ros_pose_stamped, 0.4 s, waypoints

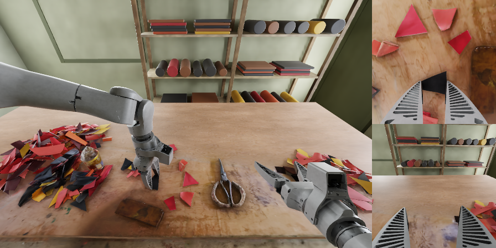R 216 -276 162, 93 -4 -36, -3 -100 3, 119. L 260 163 16, 0 0 -100, -95 30 0, 56. Base. Camera -113 25 568, 81 0 -58, 0 -100 0
right_pose: {position: {x: 0.2160, y: -0.2758, z: 0.1618}, orientation: {x: 0.826, y: -0.004, z: 0.564, w: 0.022}}
right_gripper: {position: 0.1191}
left_pose: {position: {x: 0.2596, y: 0.1633, z: 0.0164}, orientation: {x: -0.592, y: 0.806, z: -0.001, w: 0.001}}
left_gripper: {position: 0.0557}
base: {forward: 0.0000, left: 0.0000, turn_left: 0.000}

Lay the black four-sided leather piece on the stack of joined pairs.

right_pose: {position: {x: 0.2161, y: -0.2758, z: 0.1616}, orientation: {x: 0.826, y: -0.004, z: 0.564, w: 0.022}}
left_pose: {position: {x: 0.2839, y: 0.1613, z: 0.0550}, orientation: {x: -0.560, y: 0.829, z: 0.001, w: -0.003}}
left_gripper: {position: 0.0527}
base: {forward: -0.0001, left: 0.0000, turn_left: 0.000}
